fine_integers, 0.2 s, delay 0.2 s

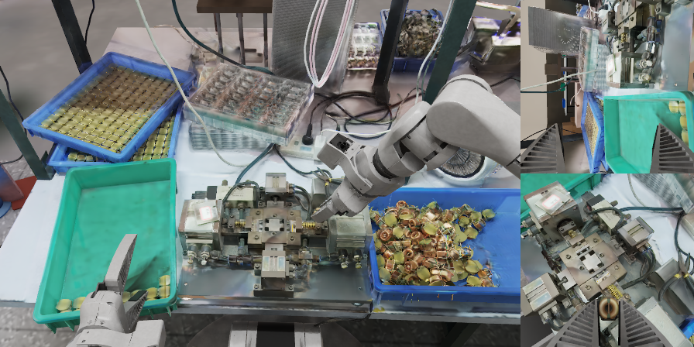R 517 -93 185, 26 35 -90, 81 -59 0, 24. L 361 258 211, 93 0 -36, -36 -3 -93, 119. Camera -39 -3 911, 67 4 -74, 4 -100 -2
51717,-9348,18545,-25649,-13126,-5917,2449,36133,25830,21071,-15028,14607,-10259,11879

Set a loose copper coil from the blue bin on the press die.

52487,-3418,15853,-24966,-14214,-5522,0,36133,25830,21071,-15028,14607,-10259,11879
